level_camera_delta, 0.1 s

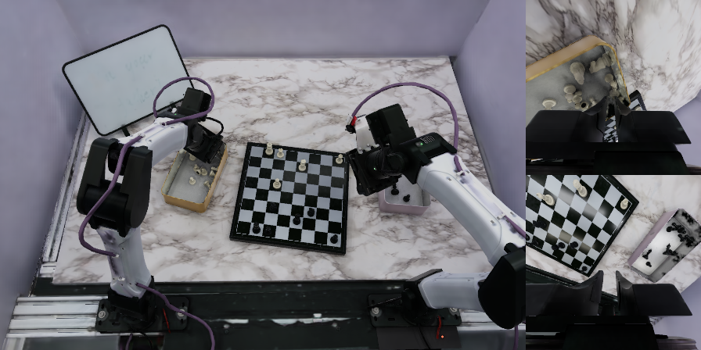R 239 815 425, -19 91 37, 89 0 46, 28. L -116 919 571, 11 92 39, 55 -38 74, 16. Camera 953, 1 88 48, 100 -1 0

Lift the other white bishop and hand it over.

R500500500500500500499 L497511492495501503484
